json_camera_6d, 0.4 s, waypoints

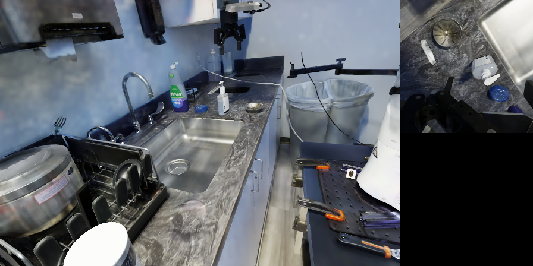R 137 -357 862, 14 88 46, -87 33 -36, 87. Camera 402, -14 -88 -46
{"arm": {"position": [0.137, -0.357, 0.862], "rotation": [0.466, 0.352, -0.812, -0.874, 0.327, -0.360], "gripper": 0.087}}

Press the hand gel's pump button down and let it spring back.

{"arm": {"position": [0.137, -0.357, 0.864], "rotation": [0.464, 0.354, -0.812, -0.875, 0.328, -0.357], "gripper": 0.088}}
